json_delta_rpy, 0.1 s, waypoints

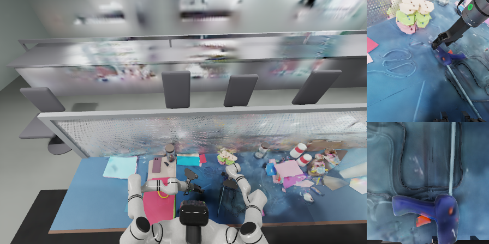R 451 -285 55, 23 -7 -97, 30 95 1, 55. L 307 -65 155, 20 -56 -81, -70 -65 28, 25. Camera -64 28 1316, 66 4 -75, 5 -100 -2

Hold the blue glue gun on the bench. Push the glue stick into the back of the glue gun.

{"right": {"position": {"x": -14.0, "y": -0.7, "z": 59.8}, "rotation": {"roll": -0.4, "pitch": 0.1, "yaw": -0.2}, "grip": 0.84}, "left": {"position": {"x": 0.2, "y": 0.9, "z": 0.2}, "rotation": {"roll": 0.1, "pitch": 0.1, "yaw": -0.3}, "grip": 0.40}}
